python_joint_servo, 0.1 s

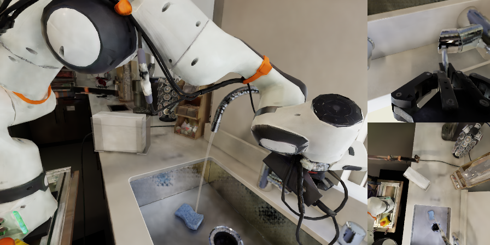R joints -40 47 16 -80 39 145 -54, 767 -315 113, 59 27 -76, 0 94 34, 12. Camera 207 -533 422, 45 84 -31, 89 -46 6
arm.servo_j([-0.692, 0.822, 0.274, -1.388, 0.675, 2.527, -0.942])
arm.gripper.move(0.012)

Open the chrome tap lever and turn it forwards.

arm.servo_j([-0.828, 0.777, 0.402, -1.550, 0.830, 2.623, -1.180])
arm.gripper.move(0.000)
